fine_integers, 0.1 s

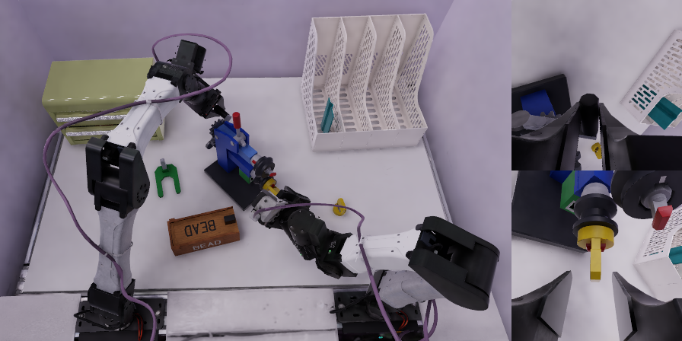R 258 -83 101, 87 41 -28, 49 -56 67, 45. L 501 78 155, 47 -24 -85, 57 -65 50, 19. Camera -165 16 952, 51 -4 -86, -4 -100 2
25829,-8279,10067,19440,13532,17540,4488,50068,7759,15477,24773,10095,4938,1852

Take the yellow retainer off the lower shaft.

26232,-7428,11209,19244,13667,17974,4579,50082,7744,15451,24758,10091,4945,0
